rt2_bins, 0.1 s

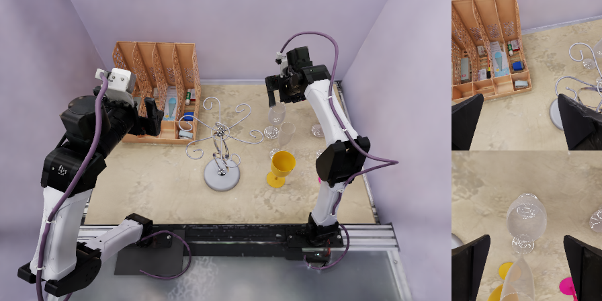R 453 -199 227, 54 14 -83, 23 -97 -1, 88. L 248 226 439, 93 -25 -27, -26 -96 0, 88. Camera -161 11 951, 49 0 -87, 0 -100 0

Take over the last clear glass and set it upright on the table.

0 128 128 128 128 128 128 0 128 128 128 128 128 128 1
